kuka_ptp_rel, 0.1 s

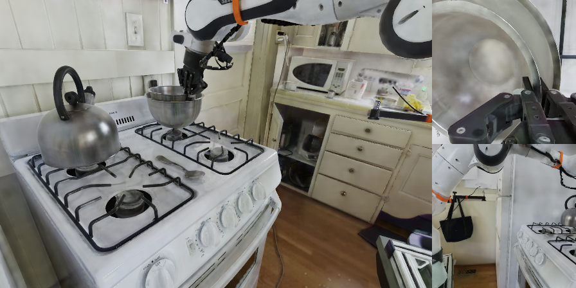R joints -23 41 4 -61 -2 118 -89, 773 -286 143, 28 -8 -96, -89 36 -29, 9. Camera 400 379 330, 33 -84 -42, -92 -38 4

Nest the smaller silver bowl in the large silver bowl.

PTP_REL {A1 0.04, A2 0.02, A3 -0.04, A4 -0.25, A5 -0.06, A6 0.23, A7 0.03}
GRIP(0.0)
